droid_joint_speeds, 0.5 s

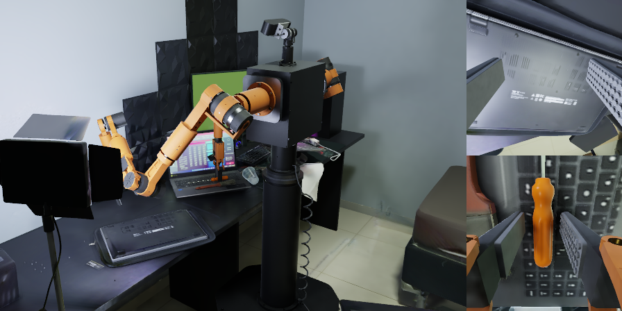R joints 151 -82 -142 -70 50 107 -8, 449 -156 43, 0 0 -100, 80 -60 -1, 34. L joints -120 -65 114 -98 -51 113 -23, 468 404 132, -10 -21 -97, -17 -96 22, 73. Camera -800 1445 897, 55 -76 -34, -81 -59 0

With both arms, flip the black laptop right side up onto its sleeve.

[0.03, 0.02, 0.14, -0.11, 0.07, 0.15, 0.13, 1.00, 0.02, 0.06, -0.08, 0.16, -0.14, -0.08, 0.30, 0.00]
